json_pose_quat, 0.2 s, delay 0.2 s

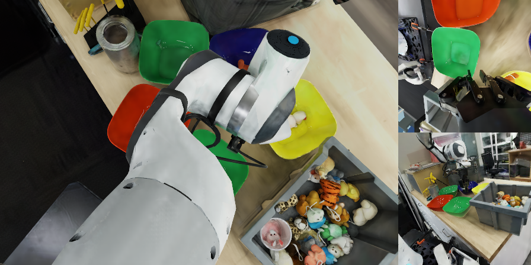R 540 -42 135, -32 -6 -95, 94 9 -32, 33. Camera 394 -31 863, 15 11 -98, 58 -82 0
{"arm": {"position": [0.540, -0.042, 0.135], "rotation": [0.099, -0.662, -0.731, 0.131], "gripper": 0.033}}

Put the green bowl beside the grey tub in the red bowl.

{"arm": {"position": [0.548, -0.058, 0.123], "rotation": [0.134, -0.733, -0.656, 0.119], "gripper": 0.032}}
